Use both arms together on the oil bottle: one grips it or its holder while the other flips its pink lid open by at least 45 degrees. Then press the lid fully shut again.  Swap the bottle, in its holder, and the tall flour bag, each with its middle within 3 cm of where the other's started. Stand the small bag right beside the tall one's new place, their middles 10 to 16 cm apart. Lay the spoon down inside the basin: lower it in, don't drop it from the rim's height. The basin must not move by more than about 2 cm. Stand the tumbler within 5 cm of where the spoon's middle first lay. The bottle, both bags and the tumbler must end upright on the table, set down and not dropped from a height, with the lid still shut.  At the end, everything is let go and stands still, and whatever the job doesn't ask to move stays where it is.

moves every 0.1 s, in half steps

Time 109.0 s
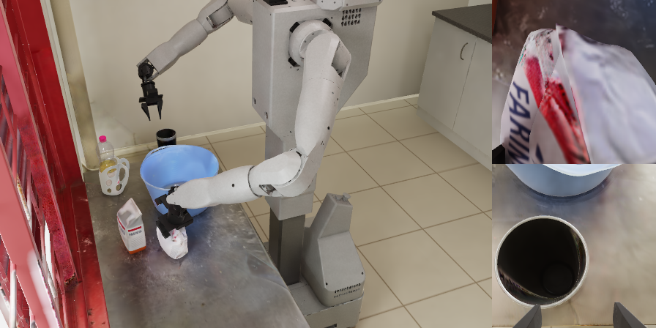C534 R400771734522575437406500467044e474682814 L432808591480594528578498563072e532707537 E500561

L468492505501500509490
L471490504501500509490
L471490502503500510490
L472490501501500509490
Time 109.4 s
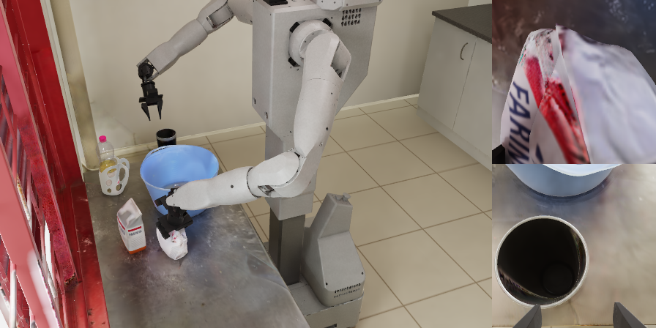C534 R400771734522575437406500467044e474682814 L431809592480593529578497563072e531708538 E500561

L473494503501500509490
L476498502502500507490
L477500500500500506490
L480498501500500506490
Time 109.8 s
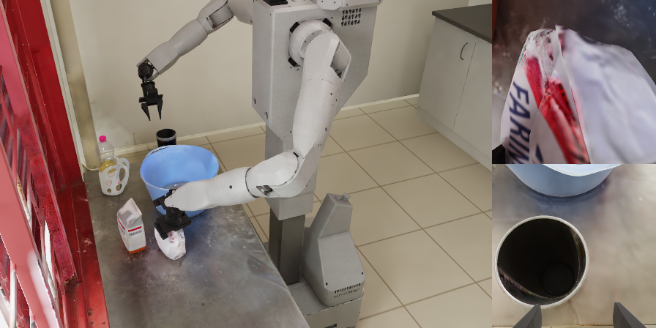C534 R400771734522575437406500467044e474682813 L430810592479593530578497563072e530708539 E500561

L481496499499500508490
L483494500500500506490
L483494500500500506490
L484494498500500506490
L483494500500500506490
L485494501500500506490
L485494499500500506490
L485494501500500506490
L485494501500500506490
L485494501500500506519
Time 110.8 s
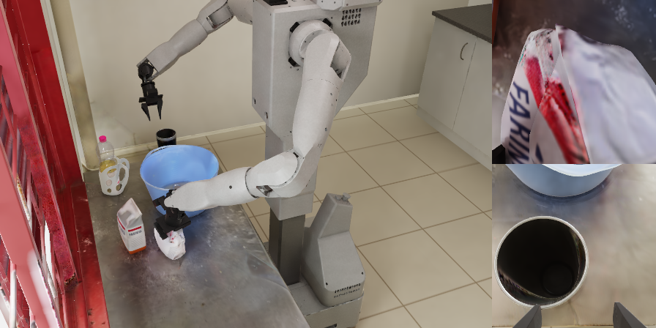C534 R400771734522575437406500467044e474682813 L429810592479593531578497563072e530709539 E500561

L485494499500500506519
L485494501500500506517
L482490498500498506500
L486490497
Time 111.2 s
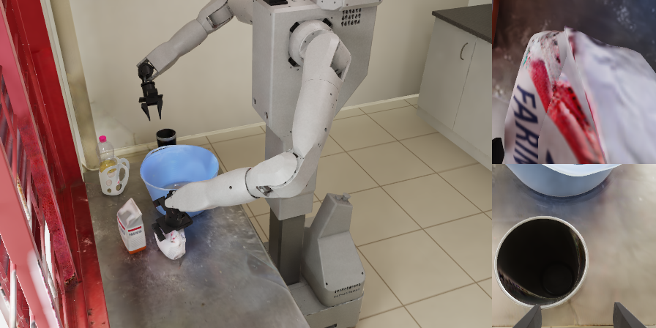C534 R400771734522575437406500467044e474682813 L429811593478593531578498563089e530709539 E500561

L490492498
L492492497
L496472499
L501452498498500499500
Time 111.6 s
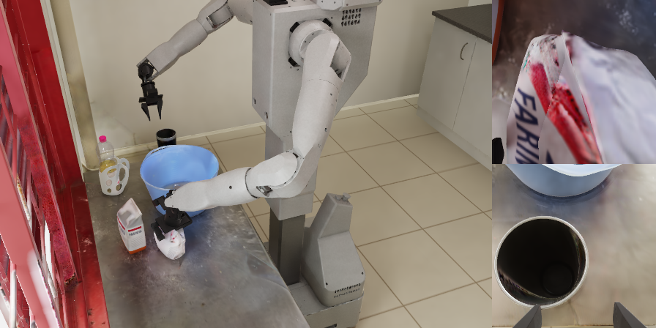C534 R400771734522575437406500467044e474682813 L428809593477592530578499563089e530708539 E500561

L505432498499502497500
L505420491499500496500
L502424477501498498500
L502434471502496501500
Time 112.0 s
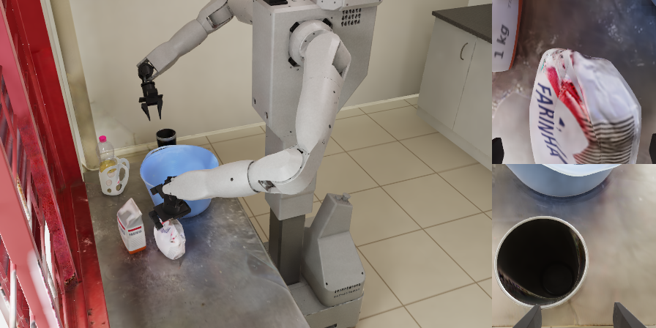C534 R400771734522575437406500467044e474682813 L428796592477592530578499563089e532702535 E500561

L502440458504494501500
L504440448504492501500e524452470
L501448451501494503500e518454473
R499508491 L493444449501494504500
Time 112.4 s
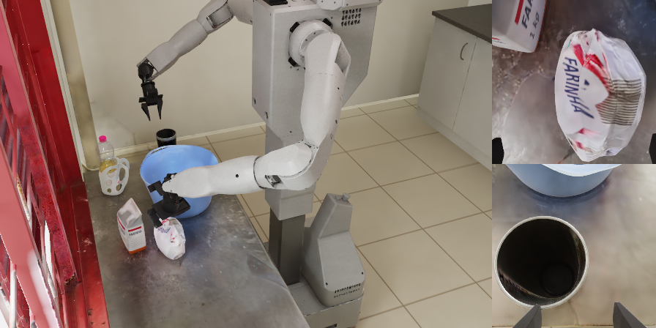C534 R400771733522575437406500467044e473682813 L428786583475592531575498566089e536696530 E500561

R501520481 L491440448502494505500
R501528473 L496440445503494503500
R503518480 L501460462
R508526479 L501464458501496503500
